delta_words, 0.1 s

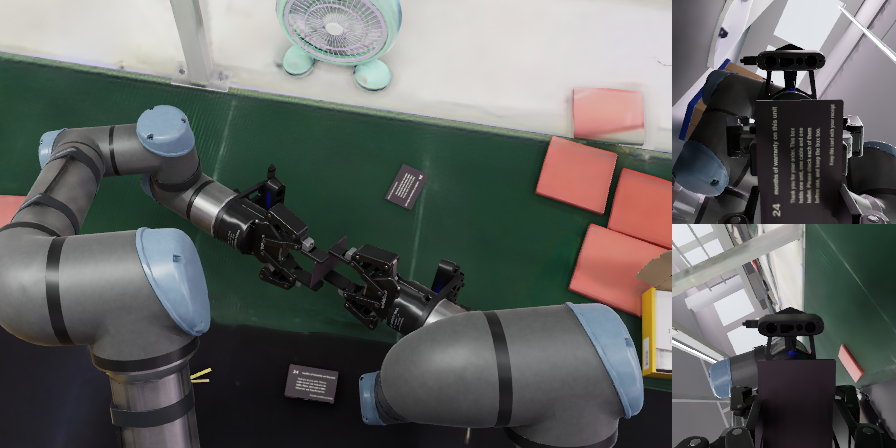R -2 1156 446, -81 14 57, -15 89 -43, 51. L -26 1145 431, 81 -14 -57, 15 -89 43, 52. Camera 1393, 0 91 40, 100 0 0

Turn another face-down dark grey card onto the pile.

R right 18 near 7 tipright 1 open 15 L left 11 down 3 away 7 tipaway 1 close 10
